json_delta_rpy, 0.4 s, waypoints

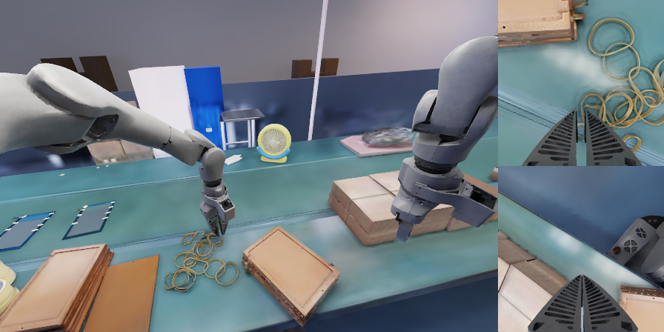R 237 -341 205, 14 -18 -97, -64 73 -22, 0. L 418 165 39, 5 3 -100, -61 79 0, 13. Base. Camera -115 26 632, 87 3 -50, 1 -100 -4

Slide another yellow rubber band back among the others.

{"right": {"position": {"x": 0.2, "y": 0.0, "z": -0.2}, "rotation": {"roll": 0.1, "pitch": 0.0, "yaw": 0.0}}, "left": {"position": {"x": 22.1, "y": 28.3, "z": 35.3}, "rotation": {"roll": 2.4, "pitch": -2.9, "yaw": 1.5}, "grip": 0.12}}
